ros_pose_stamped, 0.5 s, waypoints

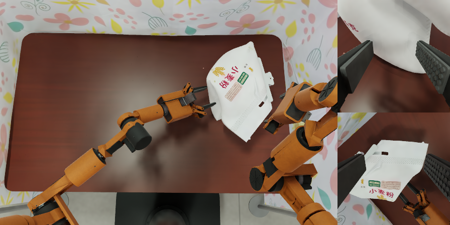R 383 -282 274, 15 -7 -99, -83 53 -17, 71. L 477 -125 85, 39 -76 -51, -89 -46 0, 55. Camera 180 2 1048, 24 1 -97, 2 -100 0
right_pose: {position: {x: 0.3826, y: -0.2820, z: 0.2739}, orientation: {x: -0.481, y: 0.872, z: -0.068, w: 0.051}}
right_gripper: {position: 0.0711}
left_pose: {position: {x: 0.4770, y: -0.1253, z: 0.0847}, orientation: {x: 0.743, y: -0.453, z: 0.420, w: 0.258}}
left_gripper: {position: 0.0555}

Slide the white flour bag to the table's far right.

right_pose: {position: {x: 0.3827, y: -0.2819, z: 0.2739}, orientation: {x: -0.482, y: 0.872, z: -0.069, w: 0.051}}
right_gripper: {position: 0.0724}
left_pose: {position: {x: 0.4977, y: -0.1496, z: 0.0852}, orientation: {x: 0.733, y: -0.440, z: 0.443, w: 0.269}}
